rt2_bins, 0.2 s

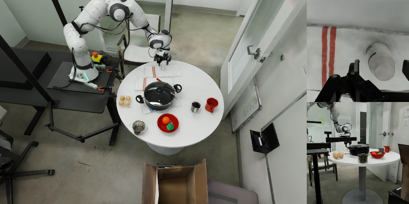R 586 276 57, 0 0 -100, 95 31 0, 65. Camera 607 -929 1171, -5 57 -82, 99 10 1

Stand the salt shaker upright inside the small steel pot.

0 128 128 128 128 128 126 182
